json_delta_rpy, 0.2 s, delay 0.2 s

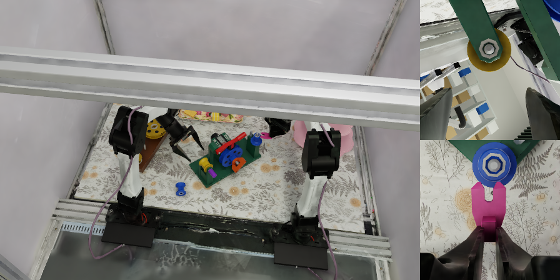R 331 -174 176, 5 60 -80, 99 -11 -2, 10. L 227 106 142, -27 -67 -70, 59 -68 43, 60. Camera -585 -59 1262, 62 8 -78, 13 -99 0

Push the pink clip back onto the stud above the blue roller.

{"right": {"position": {"x": -0.4, "y": 0.5, "z": -0.2}, "rotation": {"roll": -0.2, "pitch": 0.1, "yaw": -0.1}, "grip": 0.00}, "left": {"grip": 0.70}}
